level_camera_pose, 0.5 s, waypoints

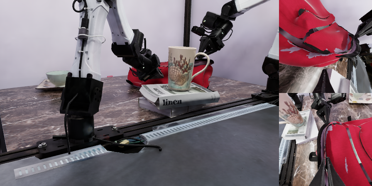R 264 113 1079, -65 69 -33, -39 7 92, 8. L 87 186 1004, 68 49 55, 71 -62 -32, 0. Camera 269, 0 25 97, 100 1 0
R566528520435569467461507592008 L522546501568549555571438468000

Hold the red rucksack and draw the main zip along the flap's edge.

R567529520436570468462508592000 L525547504566550556573438470000
